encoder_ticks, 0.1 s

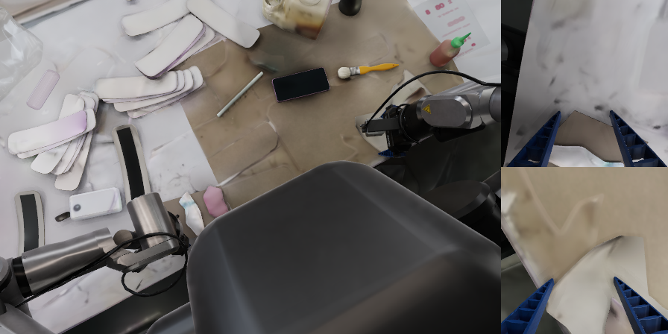R joints -19 -93 73 -95 76 -21 19, 172 -455 14, 6 15 -99, 92 -39 -1, 80. L joints -62 52 -99 -118 -129 -68 67, 201 197 13, -5 15 -99, 93 36 0, 63. Camera 138 -11 905, 15 -8 -99, -46 -89 0
1829,989,2878,962,2915,1805,2261,80,1348,2643,922,709,576,1270,2809,63

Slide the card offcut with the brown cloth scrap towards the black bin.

1901,986,2827,1032,2750,1796,2075,79,1348,2643,922,709,576,1270,2809,64
